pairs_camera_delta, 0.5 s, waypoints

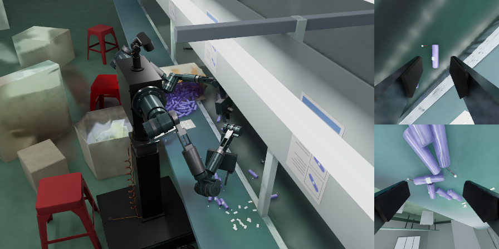R 159 291 1709, -14 97 19, 94 19 -28, 79. L 257 -36 2168, 16 87 47, -54 47 -69, 39. Camera 1269, 0 -83 -56

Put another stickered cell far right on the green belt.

R: position x=-22 y=+15 z=-5 rotation rx=+0.7 ry=-9.0 rz=-6.6 grip=+1 | L: position x=+1 y=-1 z=+0 rotation rx=+0.0 ry=+0.0 rz=-0.2 grip=+1
